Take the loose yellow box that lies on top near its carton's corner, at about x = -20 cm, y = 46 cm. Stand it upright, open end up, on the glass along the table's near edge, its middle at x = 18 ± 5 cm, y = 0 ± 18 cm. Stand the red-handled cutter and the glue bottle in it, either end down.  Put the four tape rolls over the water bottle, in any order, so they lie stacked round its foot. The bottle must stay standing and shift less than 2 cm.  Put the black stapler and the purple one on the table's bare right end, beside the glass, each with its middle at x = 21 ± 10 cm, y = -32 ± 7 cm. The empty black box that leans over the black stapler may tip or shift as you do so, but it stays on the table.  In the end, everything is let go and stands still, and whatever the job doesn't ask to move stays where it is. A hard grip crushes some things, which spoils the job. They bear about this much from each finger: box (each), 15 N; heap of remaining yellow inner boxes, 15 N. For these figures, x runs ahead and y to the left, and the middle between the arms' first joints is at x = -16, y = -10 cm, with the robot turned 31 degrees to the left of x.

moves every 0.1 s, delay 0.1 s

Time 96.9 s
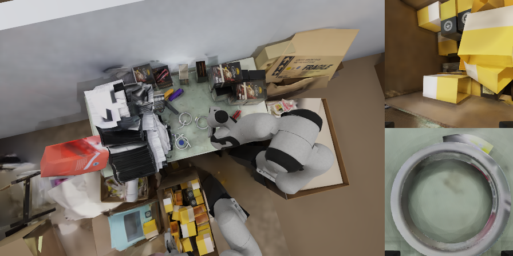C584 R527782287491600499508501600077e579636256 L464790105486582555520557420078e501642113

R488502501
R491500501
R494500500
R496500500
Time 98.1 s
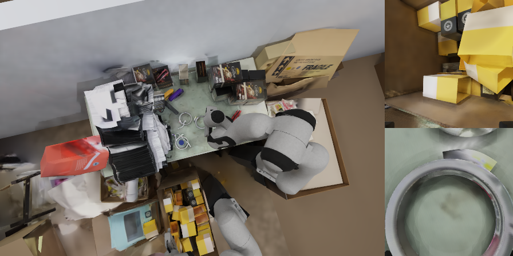C584 R522782288490599500509501600075e577638257 L464790105486582555520557420078e501642113

hold
hold
hold
hold
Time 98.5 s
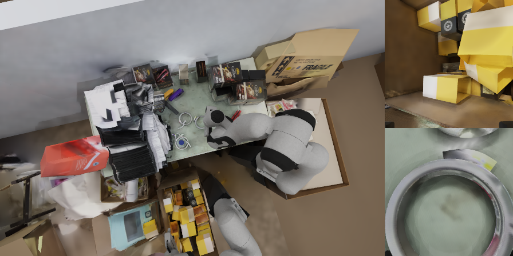C584 R522782288490600500509501600075e576638257 L464790105486582555520557420078e501642113

hold
hold
hold
hold
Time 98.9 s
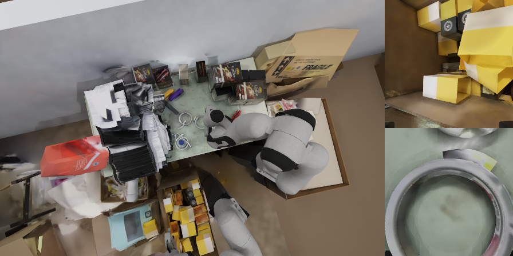C584 R522783288491600499509501600075e576638256 L464790105486582555520557420078e501642113

R501490499
R501482499
R501473499
R501465500
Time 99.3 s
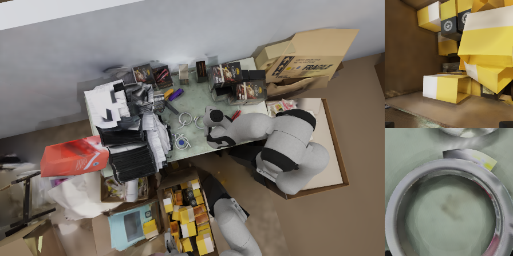C584 R522781288492600499509502600075e577637256 L464790105486582555520557420078e501642113

R501469500
R503476499
R506484497
R507490496
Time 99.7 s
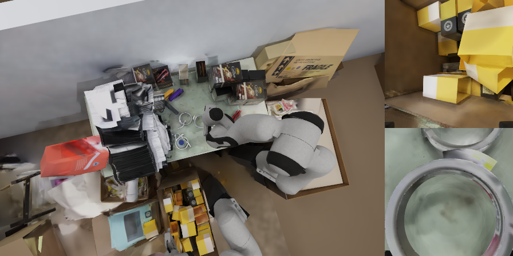C584 R520775289491600499509502600075e580634253 L464790105486582555520557420078e501642113

R507493496
R506493497
R503494499
R501495500
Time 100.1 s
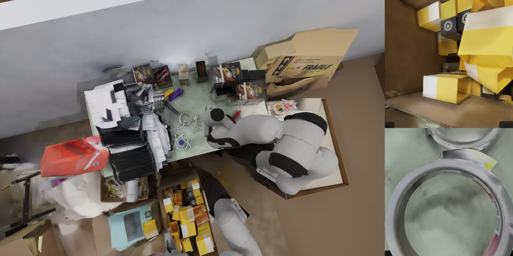C584 R522774288492600499509502600075e581633253 L464790105486582555520557420078e501642113

R500498501
hold
hold
R499502501
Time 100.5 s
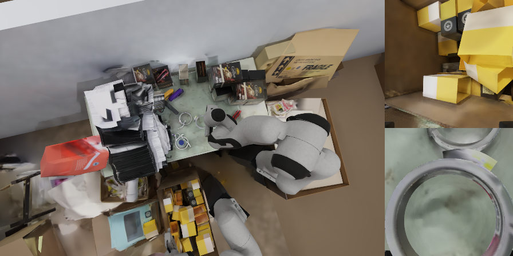C584 R522773288491600499509501600075e582632252 L464790105486582555520557420078e501642113

R499502501
R499502501
R499502501
R499502501
R499502501
R499502501
R499502501
R499502501
R499502500
R499502500
R499502500
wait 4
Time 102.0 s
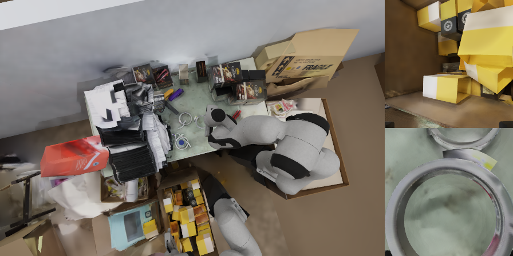C584 R522774288491600499509501600075e582632252 L464790105486582555520557420078e501642113

hold
R494487497499497502500
R490475493499493504500
R484454486498488506500
R482436481497483508500
R478427473496481509500
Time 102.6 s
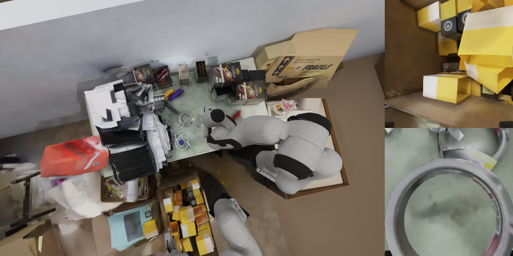C584 R517769286487599498502502600075e585631251 L464790105486582555520557420078e501642113

R475425467496479510500
R474440464496480509500
R475456463497482508500
R475470464497484506500
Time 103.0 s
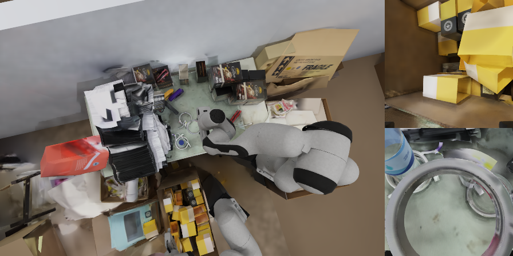C584 R506748276476597492481503598075e593624243 L464790105486582555520557420078e501642113

R483483474497488504500
R481488474497489504500
R480489475497489505500
R478490473497489505500
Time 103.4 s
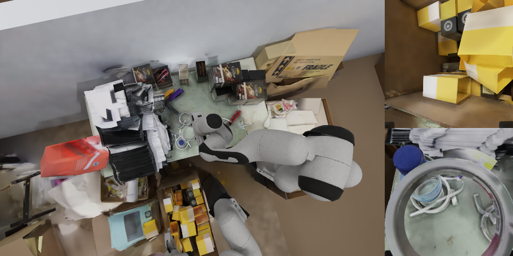C584 R499744268472595489470502595075e594623240 L464790105486582555520557420078e501642113

R478492474497490505500
R483495480497492504500
R485498483497493503500
R487500486497494503500
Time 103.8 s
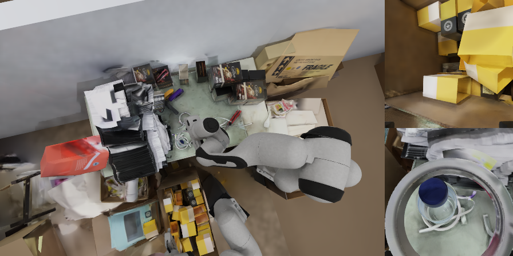C584 R493742262469594487463501593075e593623240 L464790105486582555520557420078e501642113

R488500487497495503500
R489500488497495503500
R490500489498496503500
R490500489498496503500
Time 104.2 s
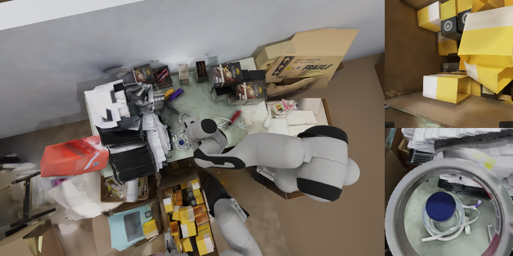C584 R491742260468594484460502591075e592624240 L464790105486582555520557420078e501642113

R490500489498496503500
R490500489498496503500
R493500492499497502500
R495500494499498502500
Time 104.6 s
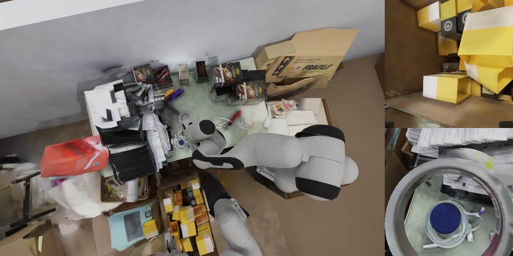C584 R488742258468593483457501590075e591624241 L464790105486582555520557420078e501642113

R497500495
R498500496
R498499496
R498499496
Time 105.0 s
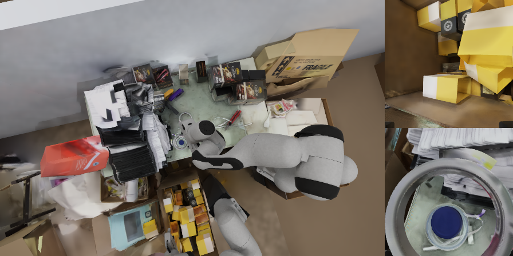C584 R488742258467593483457501590075e591624241 L464790105486582555520557420078e501642113

R498499497
R498500498
R499500499
hold
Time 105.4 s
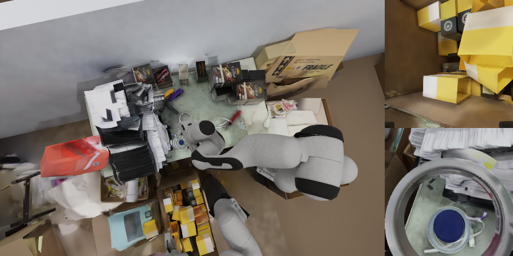C584 R488742257466593482456501590075e591624241 L464790105486582555520557420078e501642113

hold
hold
R500509500
R500519500
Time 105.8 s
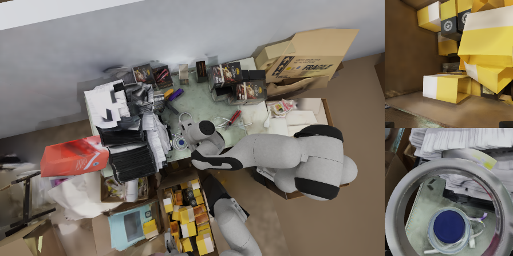C584 R488742257466592482456501590075e590625242 L464790105486582555520557420078e501642113

R500531500
R501540499
R501546500
R501547500
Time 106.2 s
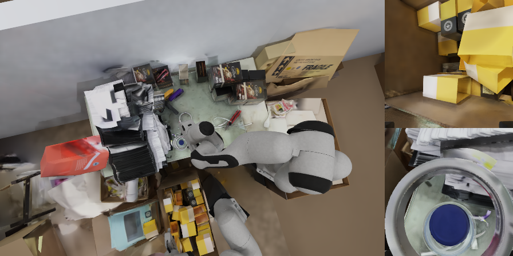C584 R488751257466592482456501590075e585628246 L464790105486582555520557420078e501642113

R500546501
R498542501
R497532502
R496527502
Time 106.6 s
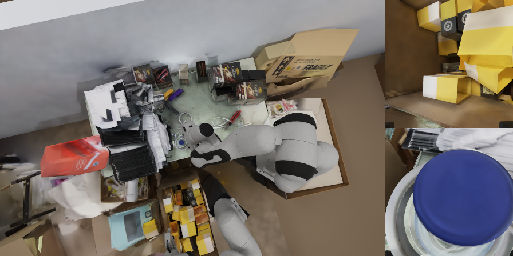C584 R489763256466592482457502590075e579634252 L464790105486582555520557420078e501642113

R496522503
R496519503
R497515503
R497513503
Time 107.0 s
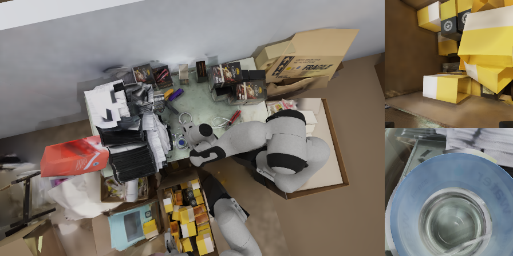C584 R488770256466592481457503590075e575639256 L464790105486582555520557420078e501642113

R497511503
R497510503
R498510503
R498511503
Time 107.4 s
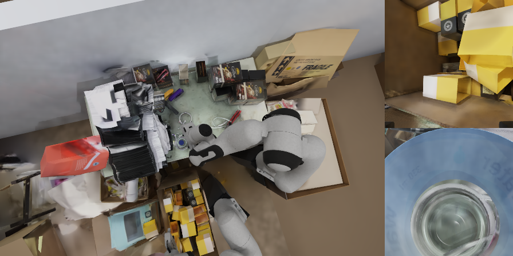C584 R488773256466592481457503590075e573642258 L464790105486582555520557420078e501642113

R498508503
R498505503
R498502503
R498500503501498500514
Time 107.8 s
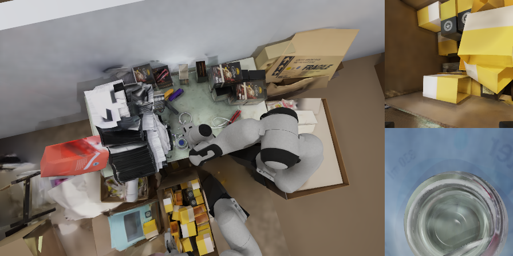C584 R488775256466592481457503590075e572643259 L464790105486582555520557420078e501642113

R498500502
hold
hold
hold
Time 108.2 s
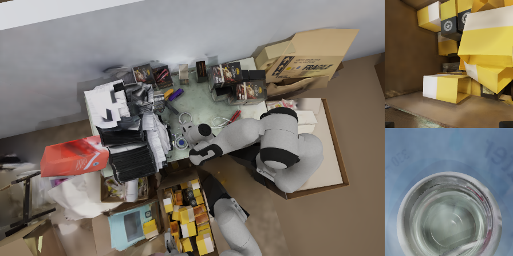C584 R488775257466592482455501589076e572643259 L464790105486582555520557420078e501642113

hold
hold
hold
hold
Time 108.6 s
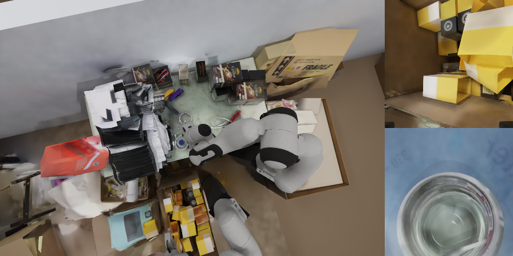C584 R488775257466592482456501590076e572644259 L464790105486582555520557420078e501642113

R504501502
R508503503
R514499506
R520494509
R526486517501500499500
R531479523501500498500
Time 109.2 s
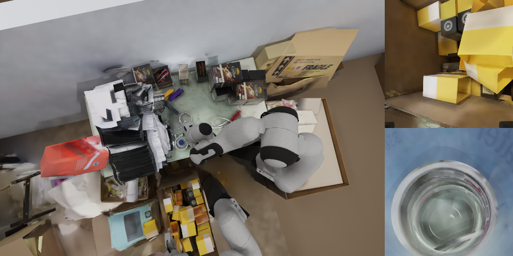C584 R489776259467592482457502590076e573643260 L464790105486582555520557420078e501642113

R529475532503500495500
R525473538504500493500
R520475535504500493500
R516476535505502492500
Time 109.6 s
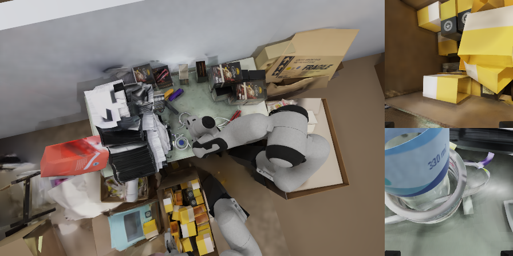C584 R496772271471594484459503591076e578639259 L464790105486582555520557420078e501642113

R512477536504503491500
R509478539505504490500
R506482528503503493500
R506483528503503494500
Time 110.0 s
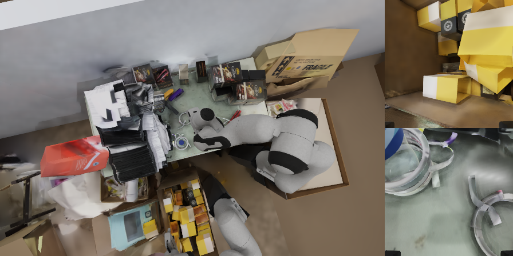C584 R499767283479597490462502593076e579636255 L464790105486582555520557420078e501642113

R506484527502503494500
R507485528502503493500
R506485526502503494500
R504487519502502495500
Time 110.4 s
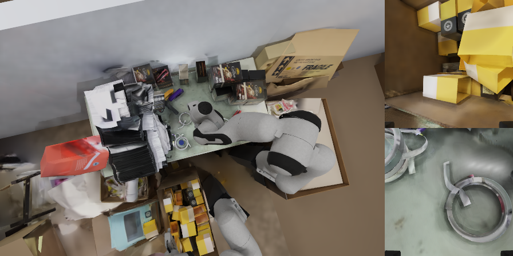C584 R500765291484598492465502594076e579635254 L464790105486582555520557420078e501642113

R503488513501502496500
R503489509501501496500
R503490508500501497500
R503491507500501497500
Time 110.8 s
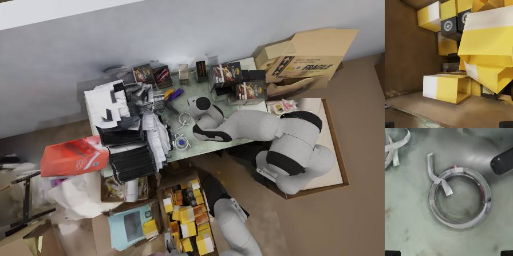C584 R501763297489599495467501594076e579635254 L464790105486582555520557420078e501642113

R503491507
R503492507501501498500
R503492507501501498500
R502493504
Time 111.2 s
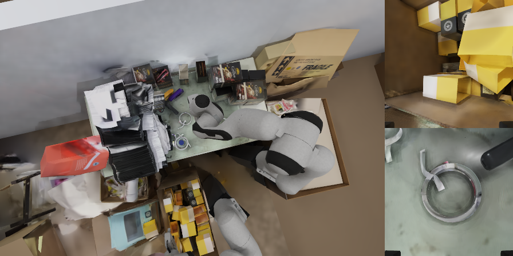C584 R501762299490599496468501595076e579635254 L464790105486582555520557420078e501642113

R502494501
R501494499
R502495498
R502495497
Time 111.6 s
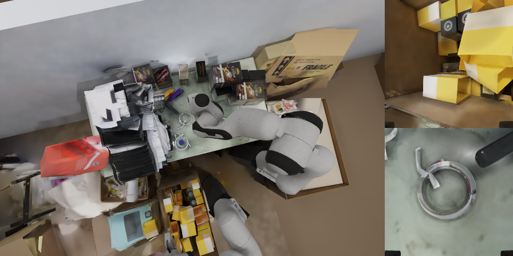C584 R501762301491600497468500595076e579635254 L464790105486582555520557420078e501642113

R502495497
R502495498
R502495498
R502496499
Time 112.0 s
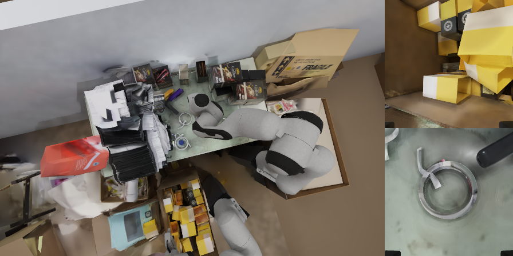C584 R501762300491600496468501595076e579635254 L464790105486582555520557420078e501642113

R502497499
R502499499
R502501499
R502501498
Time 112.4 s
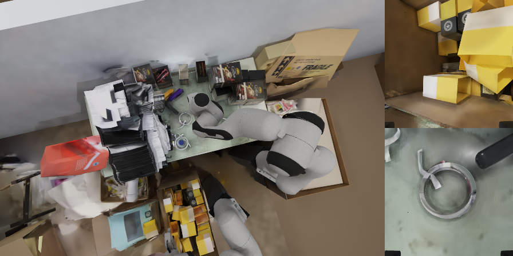C584 R501760300491600496468501595076e580634254 L464790105486582555520557420078e501642113

R502502498
R501501499
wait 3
R497511499
R495521499500499500500
R491535498500498500500
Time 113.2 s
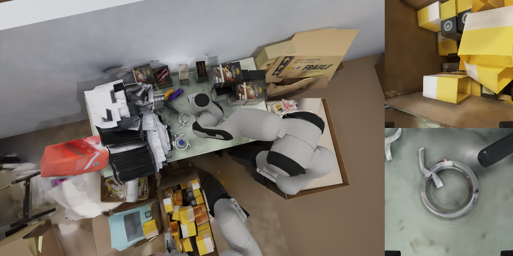C584 R502761300492600496468502595076e579635254 L464790105486582555520557420078e501642113

R487547499500497500500
R487542501
R484540504
R482536506501498502500
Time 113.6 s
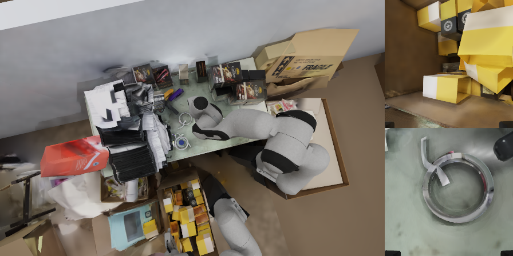C584 R502771298494600495467503594076e575639256 L464790105486582555520557420078e501642113

R482532506501498502500
R482531505
R484528504
R486525505
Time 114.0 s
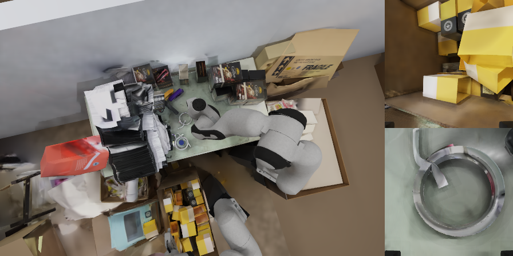C584 R500777298493600495466502594076e572643258 L464790105486582555520557420078e501642113

R488519505
R489514506
R489511506
R490509506
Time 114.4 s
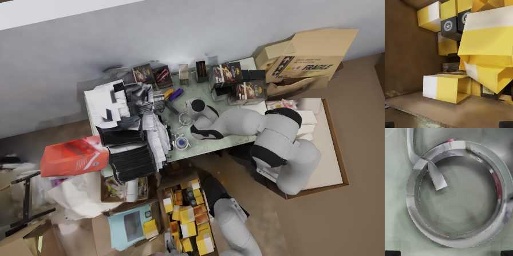C584 R499780298493600495466502594076e570645259 L464790105486582555520557420078e501642113

R490509505
R491510505
R489510503
R488508500
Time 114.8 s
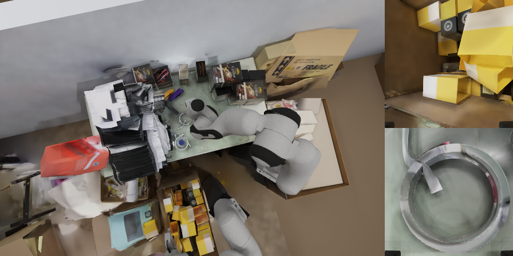C584 R498781298493600496466501594076e569647259 L464790105486582555520557420078e501642113

R488505498
R488502497
R491500497
R493499497
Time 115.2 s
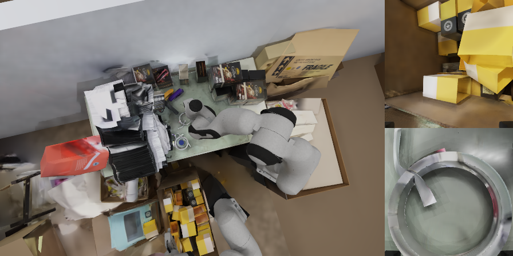C584 R494782298492600496465501594076e568649260 L464790105486582555520557420078e501642113

R495499498
R496499498500501500495
R496499498500501500495
R496499498499501499495
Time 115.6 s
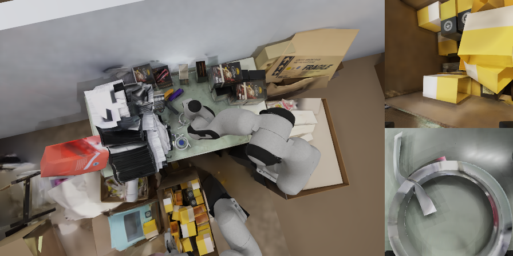C584 R493782298491600496465501594072e567649260 L464790105486582555520557420078e501642113

R496499498499501499495
R497500498499501499495
R497500497499501499495
R498499497499501499509
